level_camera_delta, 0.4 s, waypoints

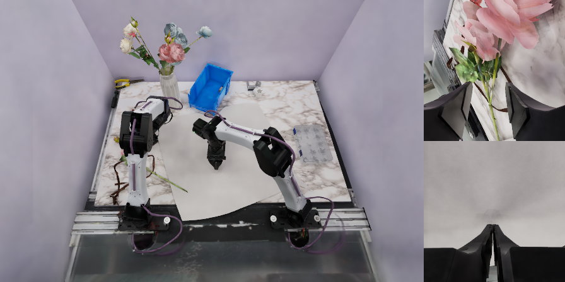R 30 940 398, 8 100 -6, 99 -8 -10, 0. L -319 921 471, -70 63 -33, 44 74 51, 43. Camera 970, 1 87 49, 100 -1 0

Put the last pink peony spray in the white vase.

R500500500 L490487503502499506501
